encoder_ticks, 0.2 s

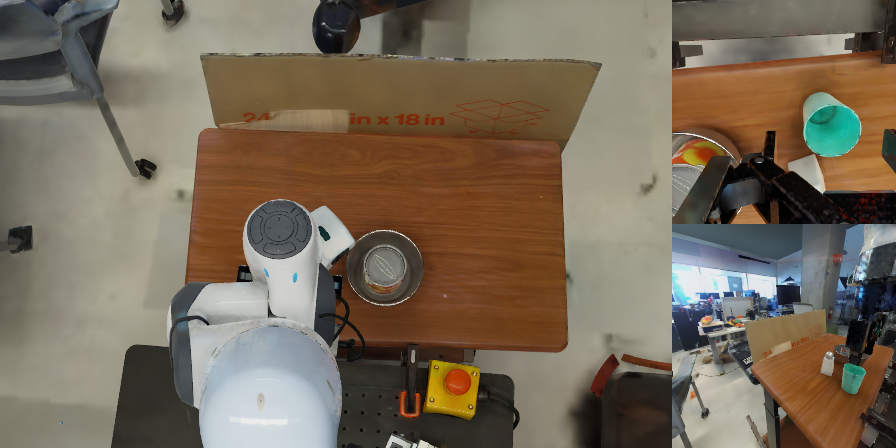R joints 4 7 5 -153 0 158 9, 411 72 102, -2 1 -100, -2 100 1, 77. Camera 185 -20 1291, 28 3 -96, 12 -99 0
2095,2129,2109,312,2050,3844,2145,77

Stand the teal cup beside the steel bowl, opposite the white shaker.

2109,2155,2105,319,2027,3873,2184,77
